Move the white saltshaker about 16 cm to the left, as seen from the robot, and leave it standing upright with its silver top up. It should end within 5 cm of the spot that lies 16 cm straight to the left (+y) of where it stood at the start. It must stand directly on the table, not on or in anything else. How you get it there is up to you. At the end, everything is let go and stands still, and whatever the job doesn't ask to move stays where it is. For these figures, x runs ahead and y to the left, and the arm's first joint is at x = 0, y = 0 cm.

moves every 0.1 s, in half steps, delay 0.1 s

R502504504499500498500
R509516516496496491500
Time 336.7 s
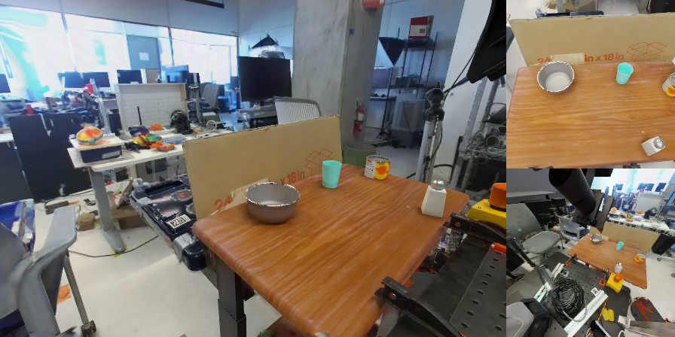C519 R570500333455563564581498559074

R519534536494492481500
R531560554488486470500
R545588568480478463500
R556604574477472460500
R564608578476464462500
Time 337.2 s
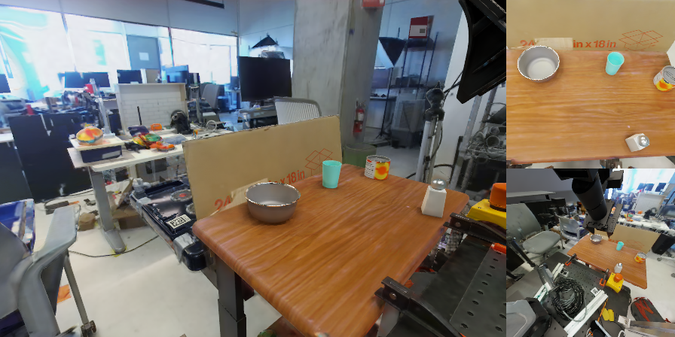C519 R579512346465576555576489564074

R574614576474458467500
R581616571472456475500
R584618563473454481500
R579614552474454489500
R573606542477458496500
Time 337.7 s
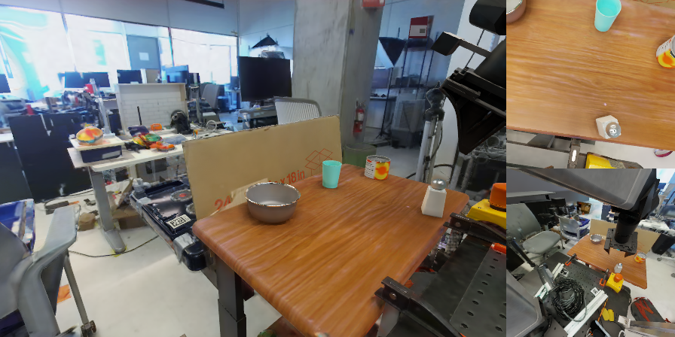C519 R596532359469589534562492578074

R562594531481462501500
R547576520486468503500
R526554511491474506500
R508532503493482505500
R499520498495488504500
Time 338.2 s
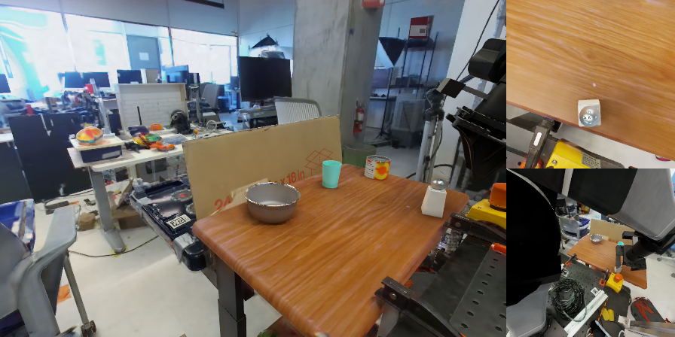C519 R606544364465591522550498587074

R497518497494494502500
R500520494494496502500
R500520494494496502500
R500520494494498500500
R501520493494498500500
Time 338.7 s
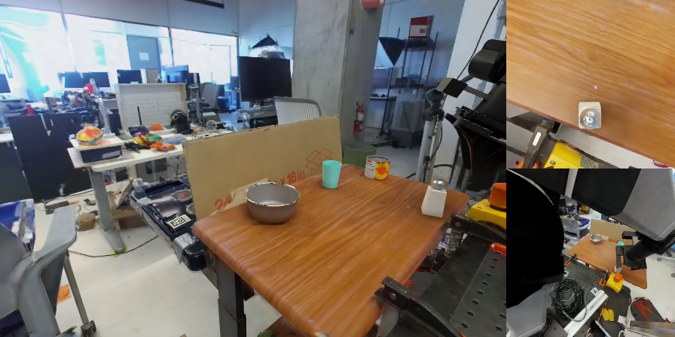C519 R605545364464591520547499588074

R502516495
R502508495
R502502495
R501502497
hold
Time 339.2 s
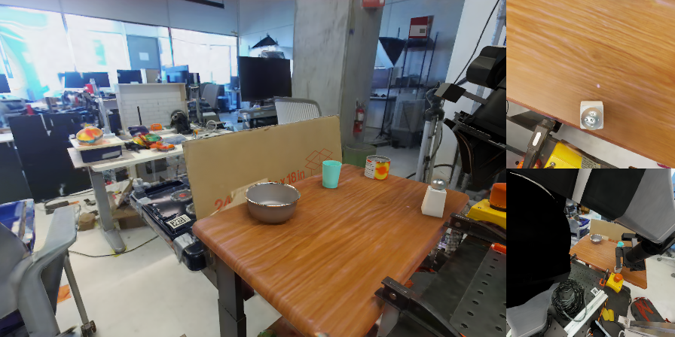C519 R605546364463591519547500588074

hold
R484524509
R470546516
R468550517
R465548510
R464540508
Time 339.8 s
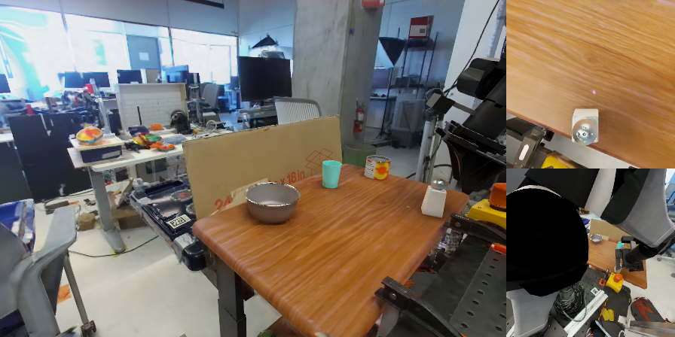C519 R602553368463591519546500589074

R467538509
R472534505497506499500
R476528505497506499500
R484518502497506499500
R486516502
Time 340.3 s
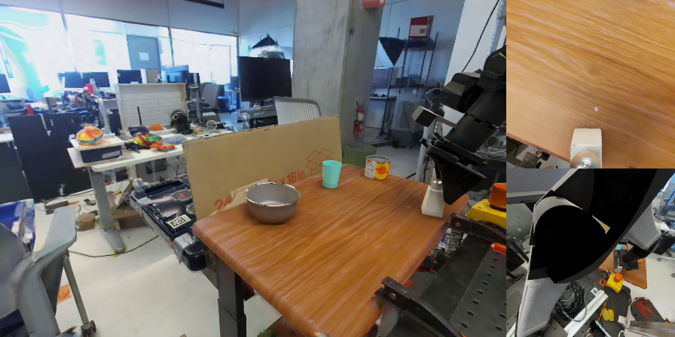C519 R599559369462591518546502589074

R485514506
R481516508
R481516508
R481516508
R486510508
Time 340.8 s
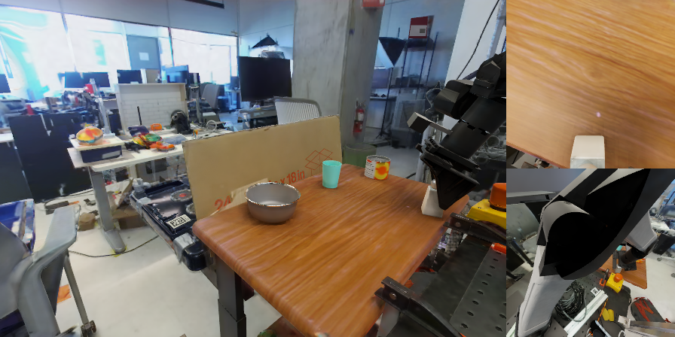C519 R597562369462591518547502588074

R490506506
R491502506
R492500507
R492498507
R491498506
R493500505
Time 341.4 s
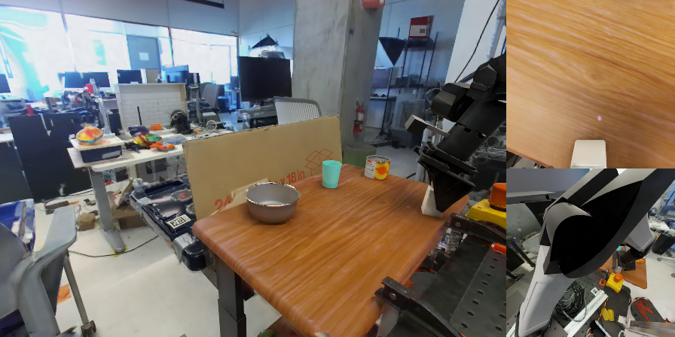C519 R596562369462591518547502588074

R496500506
R500500504
hold
R500496504
R499496503
